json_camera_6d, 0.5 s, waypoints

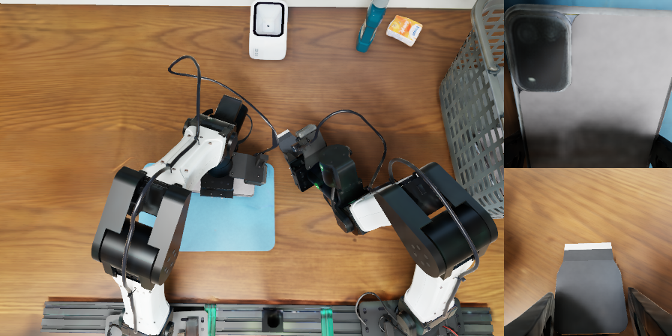R 100 -38 962, -46 -50 74, 84 -51 18, 46. L -67 21 942, 1 32 95, -8 94 -32, 76. Camera 919, 0 -31 -95
{"right": {"position": [0.100, -0.038, 0.962], "rotation": [-0.287, -0.703, -0.650, 0.843, -0.508, 0.178], "gripper": 0.046}, "left": {"position": [-0.067, 0.021, 0.942], "rotation": [0.997, 0.074, -0.033, -0.080, 0.945, -0.317], "gripper": 0.076}}

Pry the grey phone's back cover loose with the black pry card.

{"right": {"position": [0.095, -0.028, 0.914], "rotation": [-0.449, -0.517, -0.729, 0.590, -0.784, 0.193], "gripper": 0.033}, "left": {"position": [-0.067, 0.021, 0.944], "rotation": [0.997, 0.076, -0.025, -0.080, 0.945, -0.318], "gripper": 0.062}}
